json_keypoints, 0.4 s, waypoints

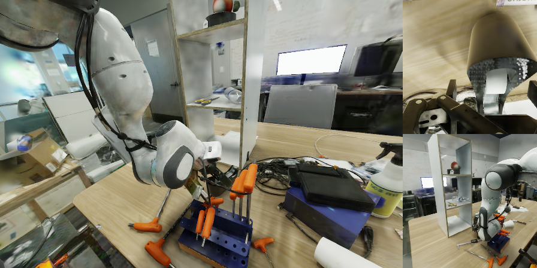R 612 -65 54, 50 -23 -84, 40 92 -1, 83. Camera 203 -278 479, 73 53 -42, 55 -83 -8
{"arm": {"points": [552.5, -37.6, 154.8, 591.3, -112.3, 54.9, 632.8, -17.6, 53.6]}}

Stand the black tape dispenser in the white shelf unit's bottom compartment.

{"arm": {"points": [560.0, -40.2, 144.4, 600.9, -112.4, 44.4, 640.5, -20.7, 44.3]}}
